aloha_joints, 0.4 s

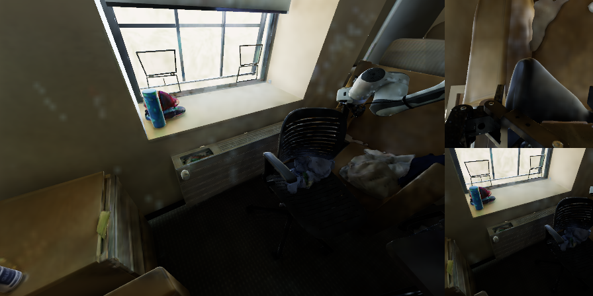R joints -7 56 15 -75 -73 137 -52, 829 -31 356, 46 -48 -74, -88 -32 -34, 89. Camera 113 873 783, 75 -14 -65, -17 -98 1
[-0.127, 0.979, 0.268, -1.311, -1.278, 2.394, -0.905, 1.00]

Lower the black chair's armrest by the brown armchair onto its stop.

[-0.091, 0.696, 0.187, -1.763, -1.481, 2.413, -0.357, 1.00]
